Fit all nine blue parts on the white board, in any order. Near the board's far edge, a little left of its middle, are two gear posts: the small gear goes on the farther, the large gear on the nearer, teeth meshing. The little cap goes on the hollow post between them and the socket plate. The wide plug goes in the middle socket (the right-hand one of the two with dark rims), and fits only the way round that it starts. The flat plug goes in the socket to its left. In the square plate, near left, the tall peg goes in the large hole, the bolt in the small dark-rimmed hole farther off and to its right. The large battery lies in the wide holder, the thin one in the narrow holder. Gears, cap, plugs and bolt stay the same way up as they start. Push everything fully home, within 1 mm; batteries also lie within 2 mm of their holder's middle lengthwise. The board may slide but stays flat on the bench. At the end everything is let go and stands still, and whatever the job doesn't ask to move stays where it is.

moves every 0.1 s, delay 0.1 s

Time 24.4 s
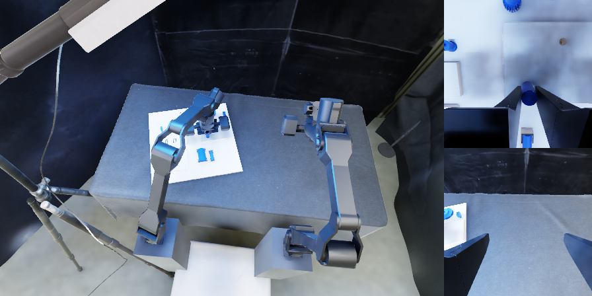C559 R573669376505564576600503491086 L487730403497598517599500517013

L500479499
L500471500
L490469490500500500490
L481474480498500501490
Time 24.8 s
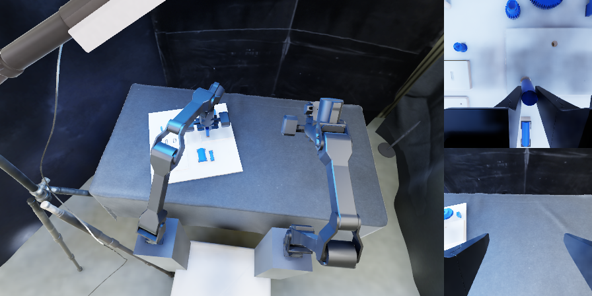C559 R573669376505564576600503491086 L486721402497598517599500517013

L468491466497500502490
L460504457497500502490
L457511456497500501490
L460509459496500501490
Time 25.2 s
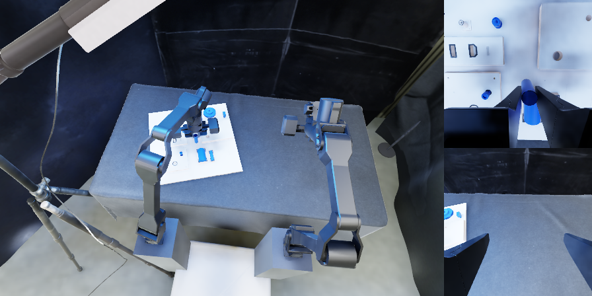C559 R573669376505564576600503491086 L473719388495599513598503517013

L465508463496500501490
L468508467496500502490
L474507472497500502490
L478507476497500501490
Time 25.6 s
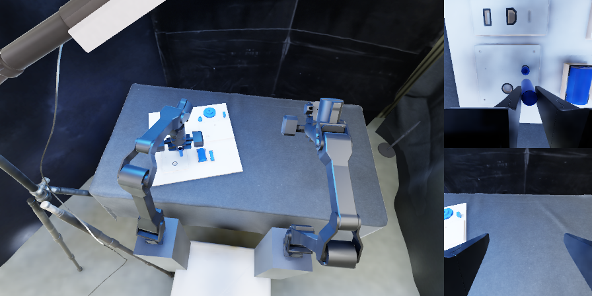C559 R573669376505564576600503491086 L459722374493599507598505517013

L485509484
L491512491499500501490
L496511497
L499509499
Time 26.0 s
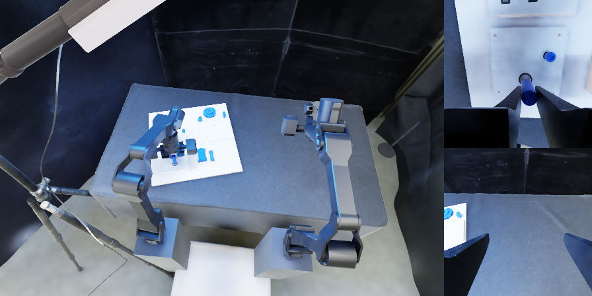C559 R573669376505564576600503491086 L453725369492600505598507517013

L500505500
hold
hold
hold
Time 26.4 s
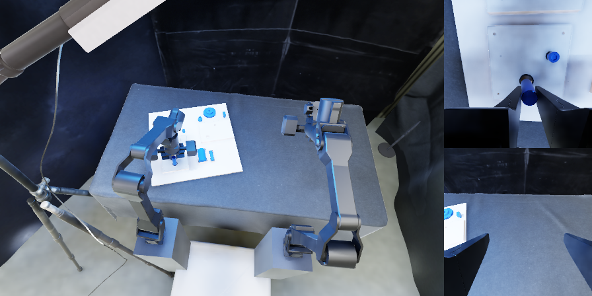C559 R573669376505564576600503491086 L453727369492600505598507517013

hold
L499502500
L500504501500501501490
L500504501
L500503501
L500502502
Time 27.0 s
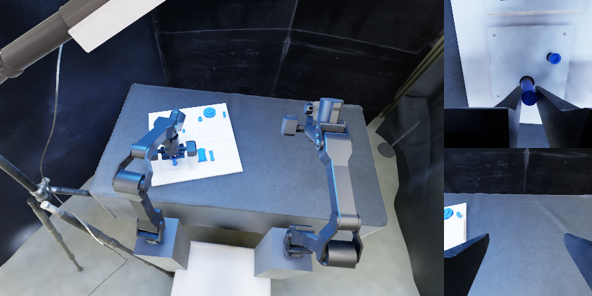C559 R573669376505564576600503491086 L453728369491599506598508517013

L501502502
L501502501503500499490
L500501499507500498490
L499502498509500497490
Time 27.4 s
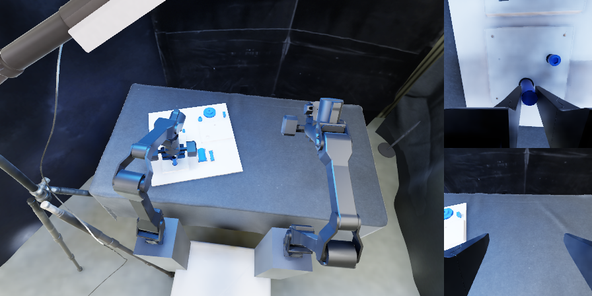C559 R573669376505564576600503491086 L453729369492599508598507517013

L499502498509500497490
L500503498505500498490
L500504499
L500502500
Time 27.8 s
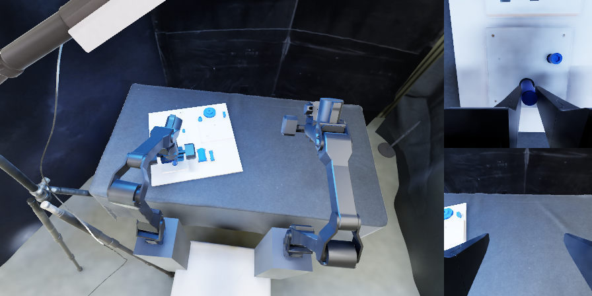C559 R573669376505564576600503491086 L453730369495598517598502518013

hold
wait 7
L500500500500500500517
L500499500500501500517
L500491500500500500516
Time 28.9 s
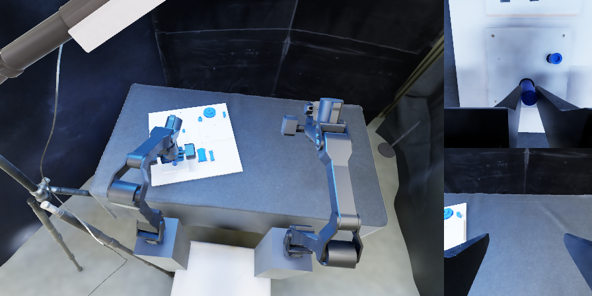C559 R573669376505564576600503491086 L453730369495598517598502517022

L500484500
L500467501
L499455503
L488462525
